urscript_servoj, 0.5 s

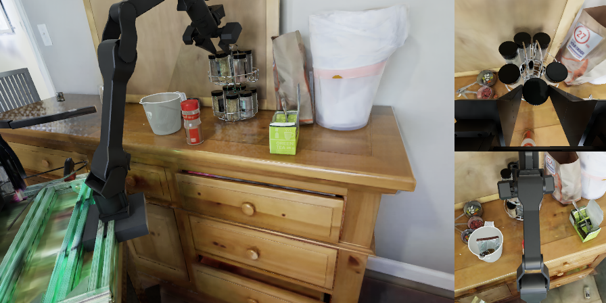R joints 32 111 131 -71 -5 -6, 396 265 247, 48 41 -78, 64 -77 -1, 41. Camera 134 -593 347, 25 85 -46, 94 -32 -9
servoj([0.5561, 1.9441, 2.2924, -1.2425, -0.0933, -0.0975])
rq_move(133)

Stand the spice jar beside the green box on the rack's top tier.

servoj([0.5599, 1.9808, 2.3229, -1.2688, -0.0820, -0.0992])
rq_move(149)
